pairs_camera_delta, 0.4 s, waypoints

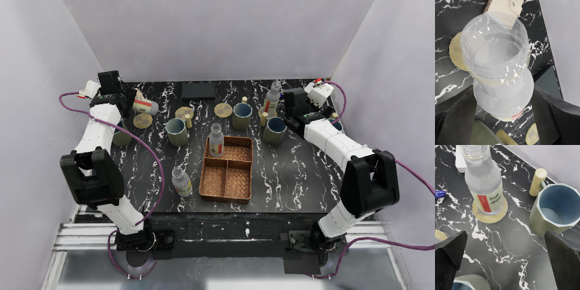R 360 -129 850, 68 -39 63, 69 61 -38, 90. L -351 -170 868, -35 -25 90, 33 -93 -13, 59. Camera 853, -1 -50 -86

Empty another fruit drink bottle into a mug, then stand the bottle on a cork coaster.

R: position x=+0 y=+0 z=-1 rotation rx=+0.1 ry=+0.0 rz=-0.3 grip=+1 | L: position x=-11 y=-26 z=+4 rotation rx=-2.4 ry=-22.4 rz=+12.1 grip=-41
